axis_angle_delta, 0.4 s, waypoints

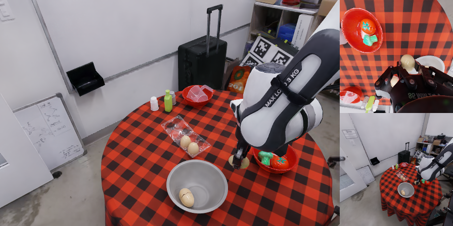R 502 10 134, 6 3 -100, -27 96 2, 46. Camera 288 468 721, 60 -50 -63, -67 -74 -4

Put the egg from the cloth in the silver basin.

position: 2.3 10.3 0.2; rotation: -0.28 0.57 -0.78 5.4; gripper: 0.6
